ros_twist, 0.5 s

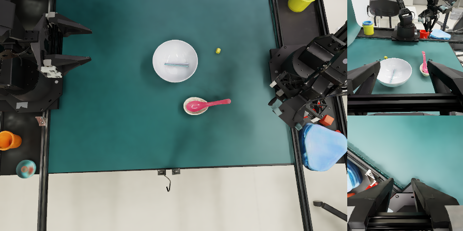R -140 -347 123, -10 6 -99, 75 66 -3, 25. L 2 187 273, 1 -100 -7, -100 -2 6, 68. Camera -276 -12 764, 19 -1 -98, -5 -100 0

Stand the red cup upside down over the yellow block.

right_twist: {linear: {x: -0.008, y: -0.202, z: -0.002}, angular: {x: -0.02, y: -0.09, z: 1.17}}
right_gripper: {position: 0.026}
left_twist: {linear: {x: 0.000, y: 0.000, z: 0.000}, angular: {x: 0.00, y: 0.00, z: 0.00}}
left_gripper: {position: 0.068}
